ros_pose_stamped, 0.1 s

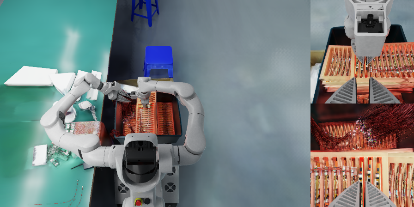R 490 15 -83, 0 3 -100, 100 -1 0, 7. L 500 130 18, 0 -67 -74, -100 1 0, 23. Camera -178 -40 1203, 48 -2 -88, -2 -100 2
right_pose: {position: {x: 0.4905, y: 0.0148, z: -0.0828}, orientation: {x: -0.709, y: -0.705, z: -0.010, w: 0.010}}
right_gripper: {position: 0.0067}
left_pose: {position: {x: 0.5002, y: 0.1303, z: 0.0182}, orientation: {x: 0.658, y: -0.662, z: 0.254, w: 0.253}}
left_gripper: {position: 0.0233}

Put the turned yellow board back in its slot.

right_pose: {position: {x: 0.4895, y: 0.0149, z: -0.0837}, orientation: {x: -0.709, y: -0.705, z: -0.011, w: 0.010}}
right_gripper: {position: 0.0194}
left_pose: {position: {x: 0.5002, y: 0.1303, z: 0.0182}, orientation: {x: 0.658, y: -0.663, z: 0.254, w: 0.253}}
left_gripper: {position: 0.0237}
